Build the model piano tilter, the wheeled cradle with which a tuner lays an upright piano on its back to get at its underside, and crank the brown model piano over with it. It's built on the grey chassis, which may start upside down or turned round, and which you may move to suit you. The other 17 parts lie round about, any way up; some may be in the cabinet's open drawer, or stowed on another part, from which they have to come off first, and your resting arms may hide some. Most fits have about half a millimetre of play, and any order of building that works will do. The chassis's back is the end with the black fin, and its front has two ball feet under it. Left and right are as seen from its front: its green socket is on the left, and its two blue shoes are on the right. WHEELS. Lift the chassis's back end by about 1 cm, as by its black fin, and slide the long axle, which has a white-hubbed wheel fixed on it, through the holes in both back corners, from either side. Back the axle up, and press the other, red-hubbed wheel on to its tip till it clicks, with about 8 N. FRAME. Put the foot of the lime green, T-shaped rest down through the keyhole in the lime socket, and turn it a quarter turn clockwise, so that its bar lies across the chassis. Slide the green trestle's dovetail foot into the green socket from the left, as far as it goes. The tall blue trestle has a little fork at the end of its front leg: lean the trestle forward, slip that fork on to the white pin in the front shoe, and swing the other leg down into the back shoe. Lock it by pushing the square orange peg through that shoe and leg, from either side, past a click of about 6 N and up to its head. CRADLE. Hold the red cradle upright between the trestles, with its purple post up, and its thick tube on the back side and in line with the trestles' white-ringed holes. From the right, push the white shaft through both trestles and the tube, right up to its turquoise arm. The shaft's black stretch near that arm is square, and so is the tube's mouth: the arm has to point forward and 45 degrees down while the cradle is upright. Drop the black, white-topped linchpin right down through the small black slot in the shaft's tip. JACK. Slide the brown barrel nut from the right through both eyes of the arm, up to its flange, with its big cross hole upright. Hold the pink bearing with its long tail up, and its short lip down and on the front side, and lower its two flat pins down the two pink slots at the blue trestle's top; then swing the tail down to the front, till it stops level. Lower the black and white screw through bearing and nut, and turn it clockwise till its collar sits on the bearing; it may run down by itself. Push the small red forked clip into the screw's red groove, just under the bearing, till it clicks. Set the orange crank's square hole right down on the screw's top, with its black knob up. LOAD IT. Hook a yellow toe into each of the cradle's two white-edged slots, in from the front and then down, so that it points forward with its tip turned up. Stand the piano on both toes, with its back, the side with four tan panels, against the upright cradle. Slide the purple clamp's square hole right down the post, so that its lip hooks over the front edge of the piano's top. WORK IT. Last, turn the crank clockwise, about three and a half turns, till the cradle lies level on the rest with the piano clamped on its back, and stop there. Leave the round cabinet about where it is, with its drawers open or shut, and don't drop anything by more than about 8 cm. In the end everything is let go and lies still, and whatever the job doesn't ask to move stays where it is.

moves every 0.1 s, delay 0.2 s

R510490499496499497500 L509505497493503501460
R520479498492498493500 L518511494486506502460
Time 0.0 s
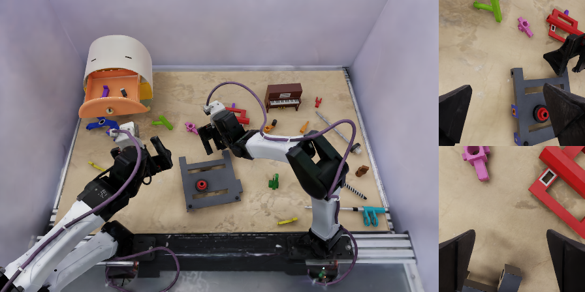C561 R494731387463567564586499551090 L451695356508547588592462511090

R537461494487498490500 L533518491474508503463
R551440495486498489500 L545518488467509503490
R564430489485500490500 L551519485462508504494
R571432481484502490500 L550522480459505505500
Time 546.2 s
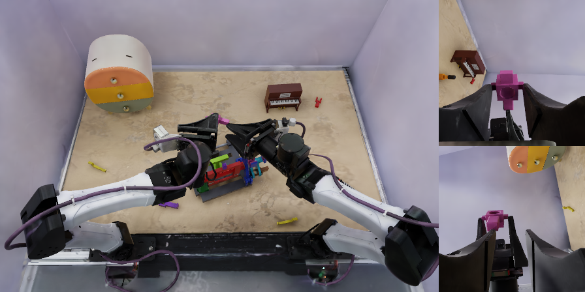C561 R505669362433512574495598480038 L494667368503512599503401511039

R502481506505502503463 L506502497499504501490
R502484506504501502475 L507500497500504500490
R502495504 L507499497500504499490
R502495504 L506499497500504499490
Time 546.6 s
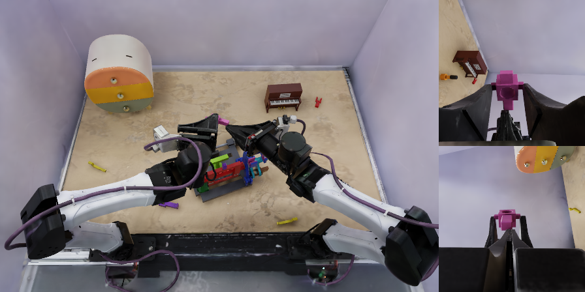C561 R505666362433508574493598483000 L494667368503512599504401512039

R501495504 L506499497500504499490
R501495504 L506499497500504500490
R502495504 L506499497500504500490
R502495504 L506499497500504500490
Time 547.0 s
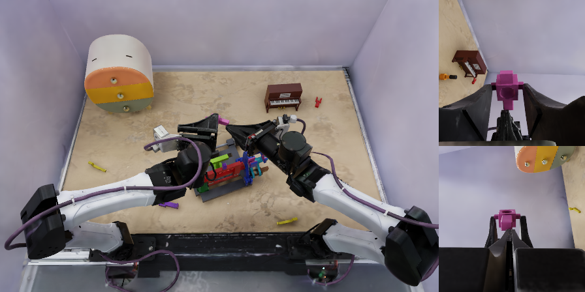C561 R506665362433508574493598483000 L494667368503512599504401512039

R502495504 L507499497500504499490
R502495504 L507499497500504500490
R502496504 L506500497500504500490
R502496504 L506500497500504500490
R502496504 L506500497500504500490
R501498502500501500538 L506500497500504500490
R500501500500500500538 L506500497500504500490
R500501500500499499533 L507500496500504500490
L501501498
L490499504501495501490
L487499507501493501490
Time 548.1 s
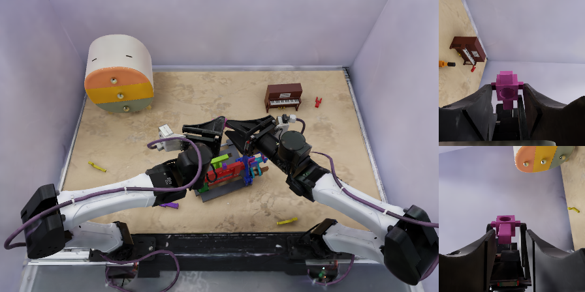C561 R505666363433508574494598483038 L500667366514514598504401513039

R500498499 L487499506501493501490
L488499505501493501490
L489499505501494501490
L492499504501496500490
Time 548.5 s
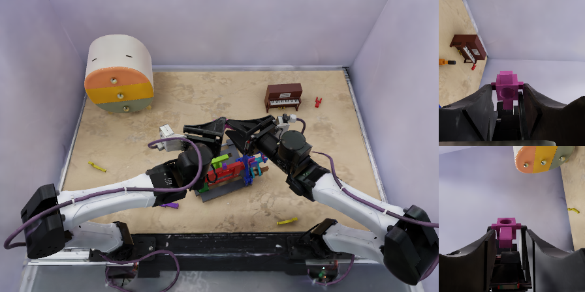C561 R505666363433508574494598483038 L499667366513513598504401513039

L494500503
L497500502
hold
L500497500
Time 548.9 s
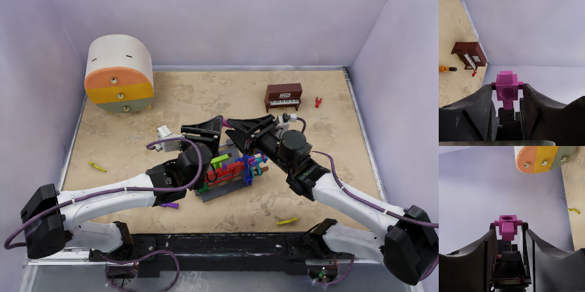C561 R505665363433508574494598484038 L497668367509513599505401512039

L501497499
L501498499
L501498499
hold
